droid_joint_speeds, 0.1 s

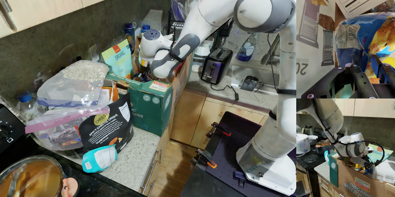R joints -3 25 -5 -116 -29 160 15, 676 -105 158, 32 -25 -91, 0 97 -26, 27. Camera 184 535 727, 43 -60 -68, -81 -58 0

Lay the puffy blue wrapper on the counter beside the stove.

[0.01, -0.02, 0.00, -0.01, -0.01, 0.00, 0.01, 0.68]
